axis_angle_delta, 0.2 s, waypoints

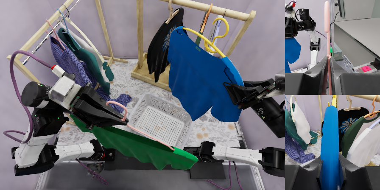R 129 -245 543, 84 52 15, 53 -85 -2, 19. L -30 87 607, -32 -89 31, -94 34 -1, 5. Camera -177 31 961, 52 2 -85, 2 -100 -1

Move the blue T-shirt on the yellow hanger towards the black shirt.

right position: 3.0 3.2 0.1; rotation: 0.06 0.22 -0.97 8.3; gripper: 0.0
left position: 0.0 0.0 0.0; rotation: -0.05 -0.60 -0.80 0.1; gripper: 0.0
